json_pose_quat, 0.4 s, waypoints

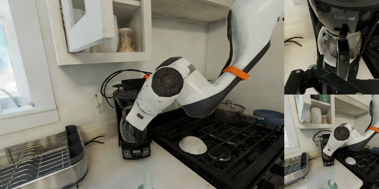R 565 406 242, 82 -23 -52, -26 -96 1, 88. Camera 60 682 465, 84 -49 -23, -51 -86 -4
{"arm": {"position": [0.565, 0.406, 0.242], "rotation": [0.070, 0.865, -0.113, 0.483], "gripper": 0.088}}

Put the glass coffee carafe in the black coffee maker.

{"arm": {"position": [0.566, 0.404, 0.243], "rotation": [0.069, 0.865, -0.114, 0.484], "gripper": 0.087}}
